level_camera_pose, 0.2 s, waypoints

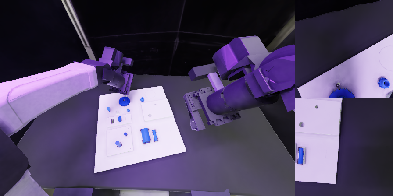R 183 325 126, -8 96 28, 96 -1 28, 74. L -118 434 336, 18 83 53, 95 0 -31, 45. Camera 510, 0 82 57, 100 0 0
R546581282492596528596499528074 L470608334518583553595500469045

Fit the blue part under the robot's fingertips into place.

L479609331518587545593500462045
